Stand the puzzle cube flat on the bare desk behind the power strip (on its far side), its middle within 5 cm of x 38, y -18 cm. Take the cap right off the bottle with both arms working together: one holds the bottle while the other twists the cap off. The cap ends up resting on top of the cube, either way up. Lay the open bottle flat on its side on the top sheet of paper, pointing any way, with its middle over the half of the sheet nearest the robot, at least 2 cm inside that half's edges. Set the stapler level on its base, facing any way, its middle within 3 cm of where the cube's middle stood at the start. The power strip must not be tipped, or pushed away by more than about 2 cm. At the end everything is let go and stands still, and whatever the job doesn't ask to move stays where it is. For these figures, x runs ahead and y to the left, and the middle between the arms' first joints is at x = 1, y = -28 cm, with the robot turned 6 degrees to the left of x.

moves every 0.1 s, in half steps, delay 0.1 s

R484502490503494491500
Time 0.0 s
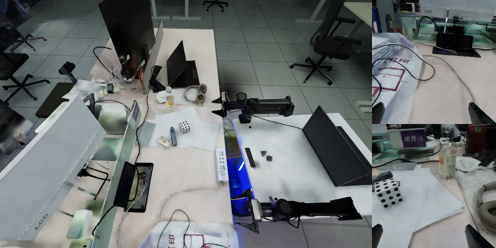C557 R546711422402519508510507599088 L552704267401512500499494600088

R468504481506488479500
R453490471507482477500
R445482466507478477500
R442488464508478474500
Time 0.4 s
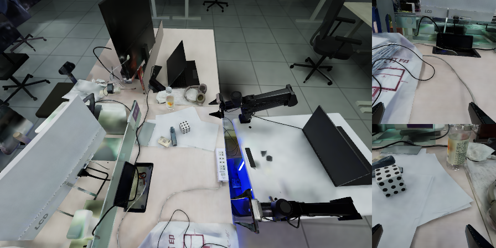C557 R540714418407536502503503600088 L552704267401512500499494600088

R444494464510478472500
R446498465511478469500
R448502464510478467500
R450504464510478465500
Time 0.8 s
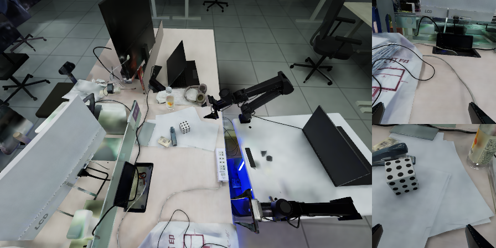C557 R529714412417555492489498599088 L552704267401512500499494600088

R450506464510476465500
R453508465510476465500
R455508466508478466500
R474506479505486477500
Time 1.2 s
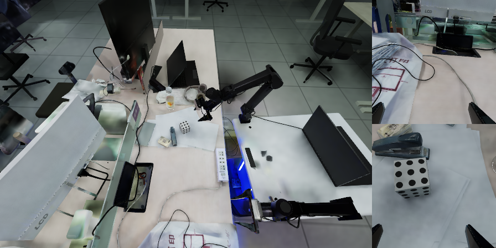C557 R520714406431571485476497597088 L552704267401512500499494600088

R482506483506488479500
R479504482506488479500
R477502480505486482500
R484502484503490484500
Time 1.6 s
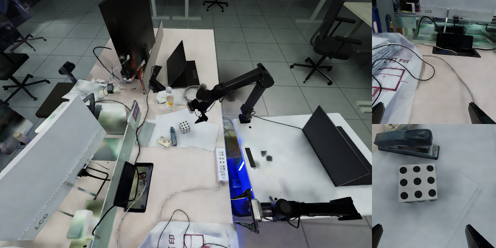C557 R513715402445582482466498594088 L552704267401512500499494600088

R489500487502492487500
R490500489503492489500
R490500489503492489500
R492500488503494489500
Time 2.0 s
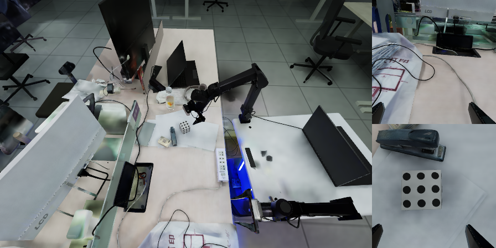C557 R510716400453586481461499592088 L552704267401512500499494600088

R492500490501494491500
R493500492501494491500
R496500493500496494500
R501498496
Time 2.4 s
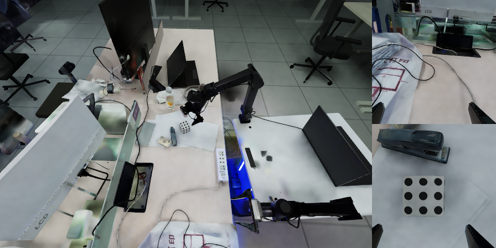C557 R508716398458589481458500591088 L552704267401512500499494600088

R503496497
R501496497
R501496497
R501496497
hold
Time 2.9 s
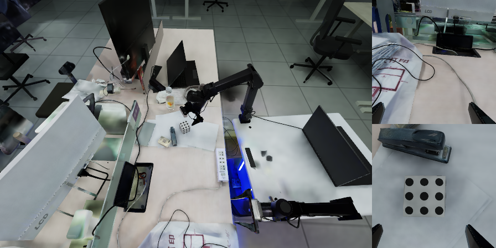C557 R508716398459589481458500591088 L552704267401512500499494600088

hold
hold
R489520493
R479540488
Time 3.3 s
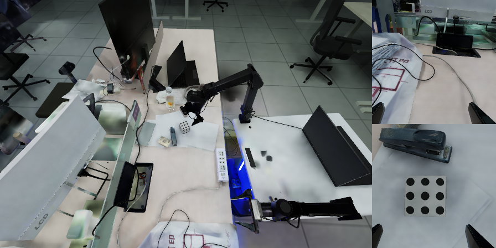C557 R508716398460589481458501591088 L552704267401512500499494600088

R472550486
R475546489
R479536492
R484528497
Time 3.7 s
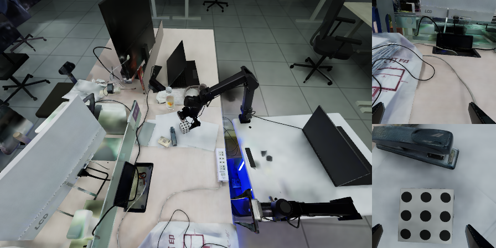C557 R504724395460590480456501590088 L552704267401512500499494600088

R487524498
R489522499
R492520501
R492518501
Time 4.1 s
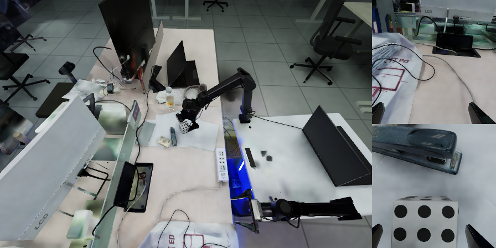C557 R501729394460589480456501590088 L552704267401512500499494600088

R492516501
R492516501
R492516501
R494510502
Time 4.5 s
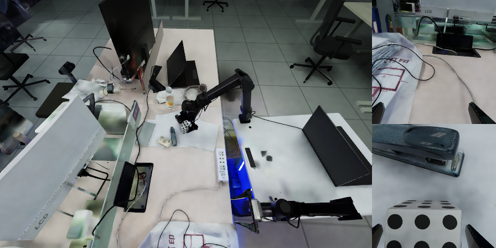C557 R500731393460589480456501590088 L552704267401512500499494600088

R497504503
R499502503
R499502503
R499502503
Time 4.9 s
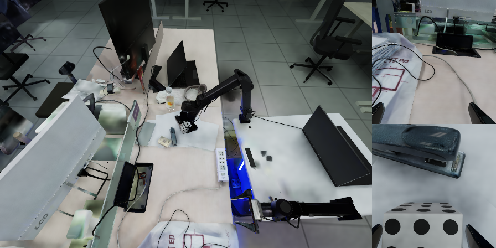C557 R500732393460589480456501590088 L552704267401512500499494600088

R499502503
R501504502
hold
hold
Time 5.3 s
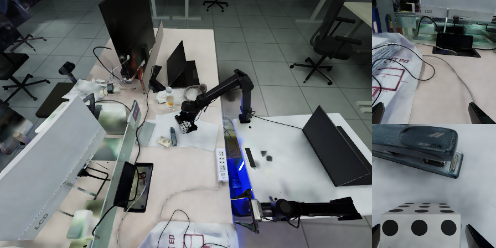C557 R500732393459589481457500590088 L552704267401512500499494600088

hold
R500500500500500500460
R500500500500500500460
R500500500500500500460
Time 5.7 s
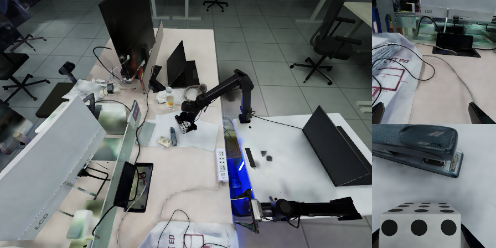C557 R500732394459589481457500591066 L552704267401512500499494600088

R500500500500500500460
R500500500500500500460
R500500500500500500460
R501464496
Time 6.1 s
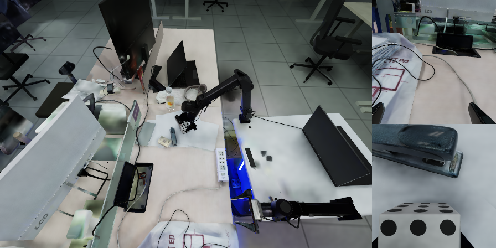C557 R500732394459589481457500591058 L552704267401512500499494600088

R503428491
R509430463
R516452440
R524476427
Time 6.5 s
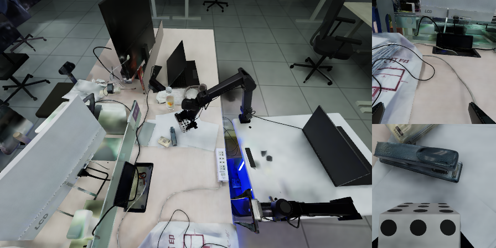C557 R500724391459589481458500591058 L552704267401512500499494600088

R513482456
R507482458
R510486448
R518488427
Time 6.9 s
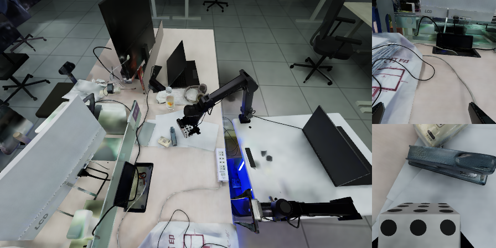C557 R504722378461590481457500590058 L552704267401512500499494600088

R512490448
R508494453
R509496444
R516496427
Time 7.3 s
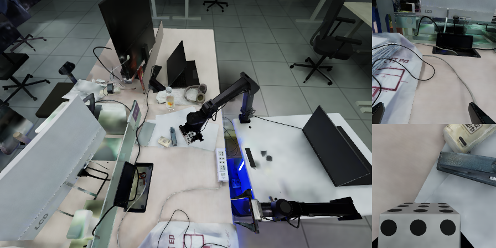C557 R507722367460590481457500590058 L552704267401512500499494600088

R513496449
R510494455
R509494444
R516494427
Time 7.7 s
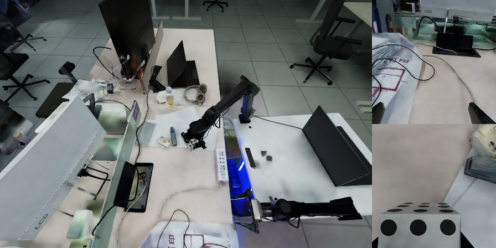C557 R511722355460590481457500590058 L552704267401512500499494600088

R513494449
R510494455
R510494446
R517494429
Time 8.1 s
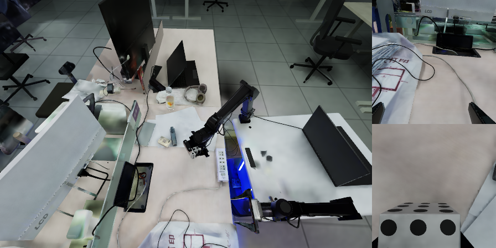C557 R514722344460590481457500590058 L552704267401512500499494600088

R513494449
R508498455
R508502447
R515504436
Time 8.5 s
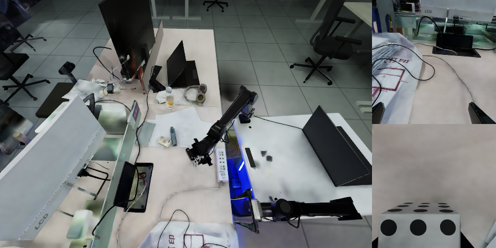C557 R517723334461590481456500590058 L552704267401512500499494600088

R516500453
R503512478
R495522491
R494526489
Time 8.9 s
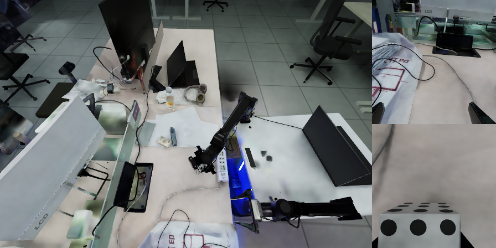C557 R520726323461590481456500590058 L552704267401512500499494600088

R497522490
R497514490
R496510493
R494504496
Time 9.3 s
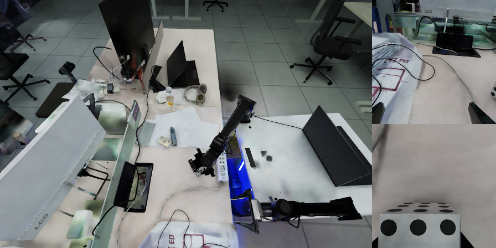C557 R520732322461590482457499590058 L552704267401512500499494600088

R495506497
R496508499
R494510500
R494508500
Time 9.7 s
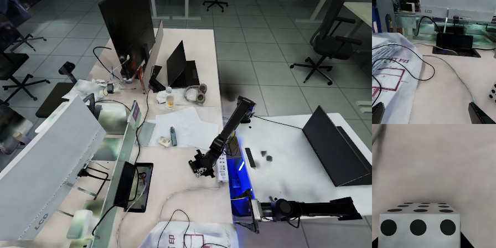C557 R520734321461590482457500590058 L552704267401512500499494600088

R496504501
R497504503
R499504504
R499504504
